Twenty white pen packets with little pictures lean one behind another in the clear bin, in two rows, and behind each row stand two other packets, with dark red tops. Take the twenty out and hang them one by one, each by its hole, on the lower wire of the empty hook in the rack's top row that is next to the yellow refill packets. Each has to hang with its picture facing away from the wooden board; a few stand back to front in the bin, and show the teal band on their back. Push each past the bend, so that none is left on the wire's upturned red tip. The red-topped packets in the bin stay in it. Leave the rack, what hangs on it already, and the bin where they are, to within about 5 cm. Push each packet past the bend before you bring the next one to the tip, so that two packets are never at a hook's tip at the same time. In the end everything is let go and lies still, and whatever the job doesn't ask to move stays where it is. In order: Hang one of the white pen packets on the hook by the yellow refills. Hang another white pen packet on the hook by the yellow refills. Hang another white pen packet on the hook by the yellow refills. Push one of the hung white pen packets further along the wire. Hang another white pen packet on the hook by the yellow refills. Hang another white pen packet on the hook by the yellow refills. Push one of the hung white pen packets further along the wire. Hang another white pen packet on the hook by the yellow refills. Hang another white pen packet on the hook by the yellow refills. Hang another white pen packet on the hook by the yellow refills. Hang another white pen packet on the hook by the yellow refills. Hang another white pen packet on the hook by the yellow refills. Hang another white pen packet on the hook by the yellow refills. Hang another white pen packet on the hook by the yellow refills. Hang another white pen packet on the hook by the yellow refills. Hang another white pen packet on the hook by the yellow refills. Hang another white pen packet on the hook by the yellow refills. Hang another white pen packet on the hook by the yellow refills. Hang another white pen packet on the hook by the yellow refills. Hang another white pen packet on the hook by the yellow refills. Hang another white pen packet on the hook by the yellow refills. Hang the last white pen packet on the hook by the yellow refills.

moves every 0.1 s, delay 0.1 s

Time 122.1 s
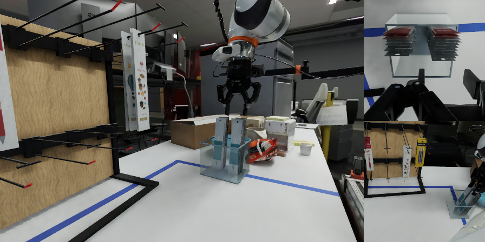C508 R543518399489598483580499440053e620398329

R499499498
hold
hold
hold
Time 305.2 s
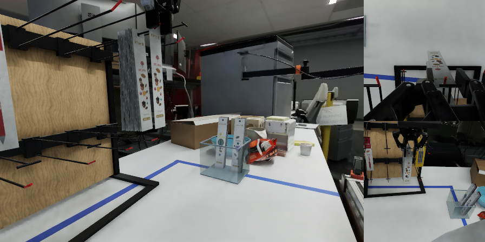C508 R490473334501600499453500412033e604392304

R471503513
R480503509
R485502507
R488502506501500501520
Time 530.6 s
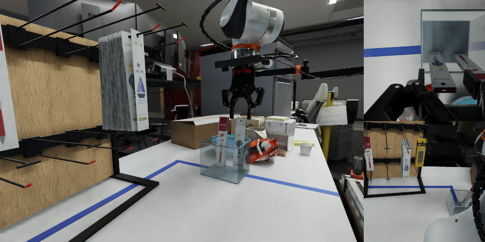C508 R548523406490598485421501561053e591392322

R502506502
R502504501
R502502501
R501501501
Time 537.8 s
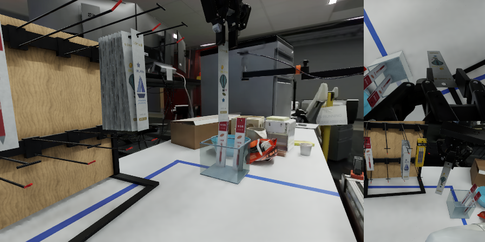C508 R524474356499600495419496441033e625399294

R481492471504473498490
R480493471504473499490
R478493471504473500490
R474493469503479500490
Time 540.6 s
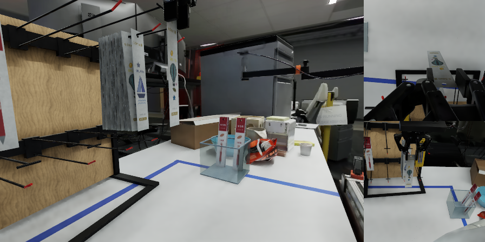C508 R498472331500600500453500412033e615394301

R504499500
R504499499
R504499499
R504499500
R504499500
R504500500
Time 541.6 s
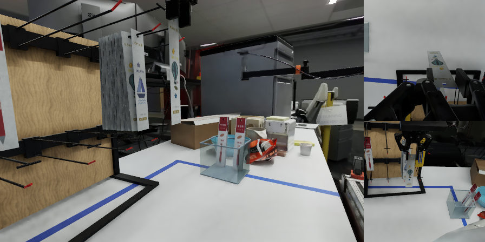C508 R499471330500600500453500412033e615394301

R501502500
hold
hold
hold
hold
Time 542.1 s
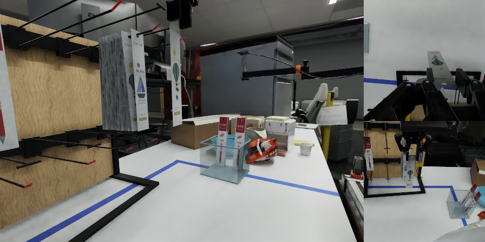C508 R499472330500600500454500411033e615394301

hold
R496500501
R492500502
R489500503
R485500504
R485500504
R483500505
R480499505
R480499505
R479499506
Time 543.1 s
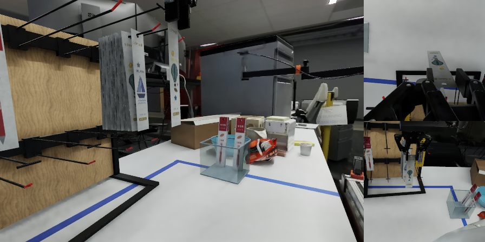C508 R498472331500600500454500411033e614394301

R479499506
R480499506
R482499506
R484499505
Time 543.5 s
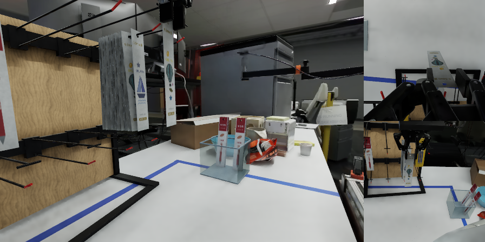C508 R496472331501600500454500411033e612393302

R486499505
R487499504
R489500504
R492500503
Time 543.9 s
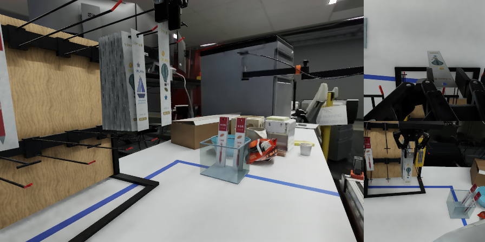C508 R493471332500600500454500411033e610393302

R496500502
R498500501
hold
R501498501
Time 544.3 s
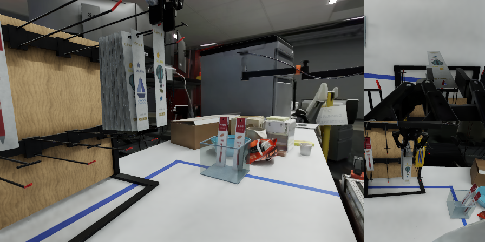C508 R492472332500600500454500411033e608392303

R501498500
R501498500
R501498500
R501498500
R501498500
R501498500
R501498500
R501498500
R501498500
R495502503
R489506506
R480507511
R472507515
R467506517
R464504517
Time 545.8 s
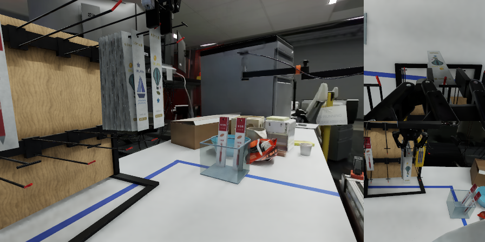C508 R490473334500600501454501411033e606392304

R470503514
R479502509
R487502505
R492502503
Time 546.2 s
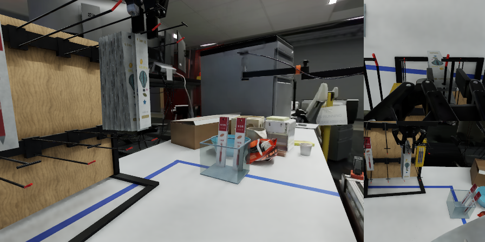C508 R483473337499600502453501412033e599391305

R494502502
R494502502
R495502502
R496502501
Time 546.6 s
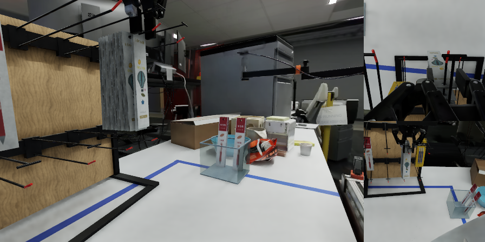C508 R482473338500600501454501411033e598391306

R497502499498500500520
R499502498499500500520
R501502497499500500520
R502502496499500499514
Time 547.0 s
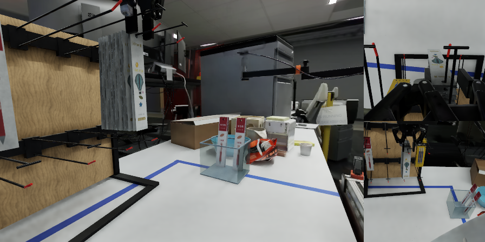C508 R481473339499600501454501411047e597391306

R503504495499500499506
R503504495
R513503491
R523501487
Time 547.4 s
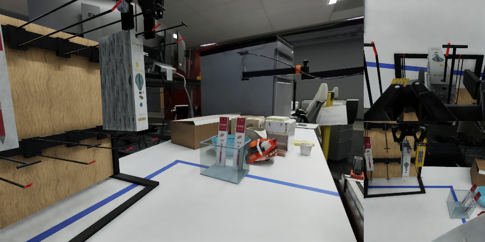C508 R481473338499600501454501411053e598391306

R536499481
R547496477
R549494477
R548494478
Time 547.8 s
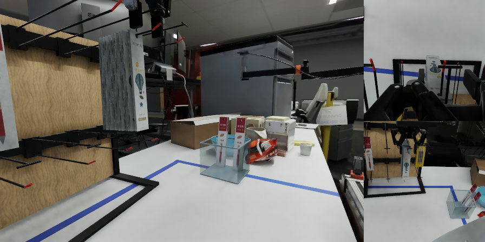C508 R488473334500600500455500411053e603392305

R544496480
R539498482
R530500486
R526501488500503500500
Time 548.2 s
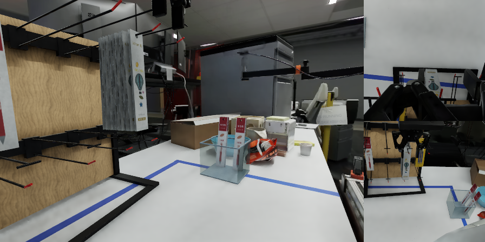C508 R496471330499600500456499410053e613394302

R523501489500503499500
R522501490500503499500
R521501490501503499500
R520500490501503499500
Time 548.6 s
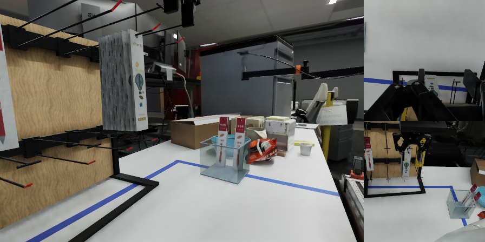C508 R500471328499600499456499410053e617395301

R520500490501503499500
R520500490501503499500
R518500492501503499500
R515501493501503499500
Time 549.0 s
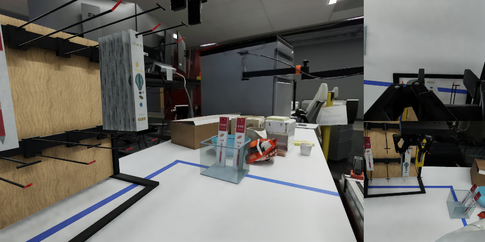C508 R502471327499600499456499410053e620396300

R512501494501503499500
R511502495501503499500
R510502495
R510501495
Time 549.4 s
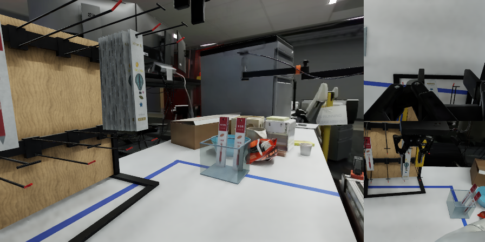C508 R504471326500600499455499411053e621396300

R508501496
R506500498
R504500500
R502500501
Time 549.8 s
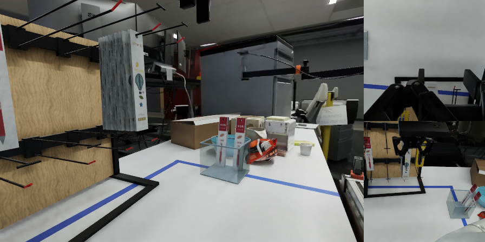C508 R506471325500600500454500411053e623397299

R500500502
R499500502
R499500502
R498500501
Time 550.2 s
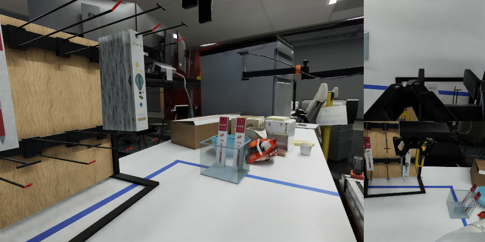C508 R506471325500600500453500412053e623397299

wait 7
R498499501
R498499501
R498498501
R499498501
hold
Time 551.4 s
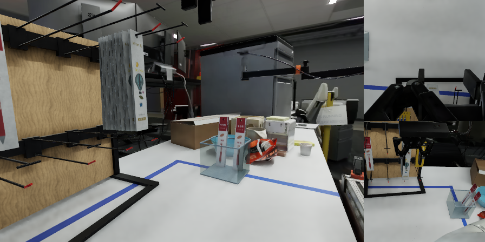C508 R506471325500600500453500412053e623397299

hold
hold
hold
hold
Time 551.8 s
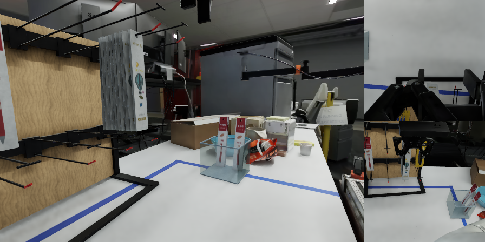C508 R506471325500600500453500412053e623397299

hold
hold
hold
hold
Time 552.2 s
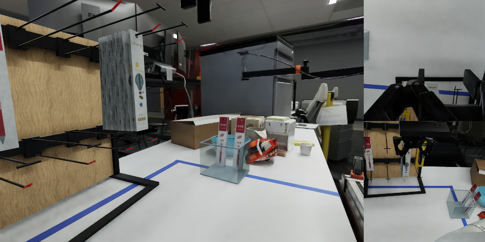C508 R506471325500600500453500412053e623397299

hold
hold
hold
hold
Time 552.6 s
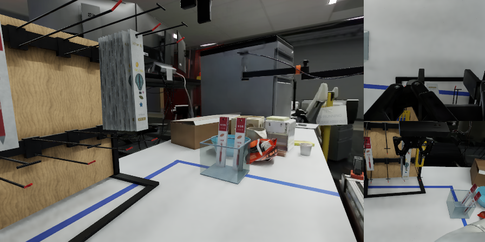C508 R506471325500600500453500412053e623397299

hold
hold
hold
hold
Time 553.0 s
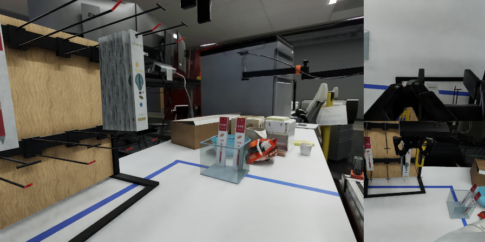C508 R506471325500600500453500412053e623397299

done
